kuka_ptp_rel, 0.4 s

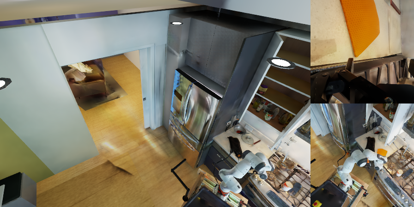R joints -22 25 -6 -124 125 143 -41, 610 -250 107, 83 9 -55, 55 -25 80, 88. Camera -1034 161 2027, 58 49 -65, 65 -76 0

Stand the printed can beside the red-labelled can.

PTP_REL {A1 -8.09, A2 -0.03, A3 -2.89, A4 -2.87, A5 -3.00, A6 -11.14, A7 14.02}
GRIP(88.4)
